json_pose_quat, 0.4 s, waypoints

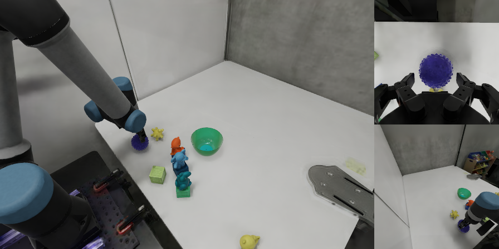R 364 243 88, 0 0 -100, 0 100 0, 85. Camera 162 -397 728, 45 57 -68, 75 -65 -5
{"arm": {"position": [0.364, 0.243, 0.088], "rotation": [0.000, 0.000, 1.000, 0.000], "gripper": 0.085}}

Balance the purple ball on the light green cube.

{"arm": {"position": [0.364, 0.243, 0.038]}}
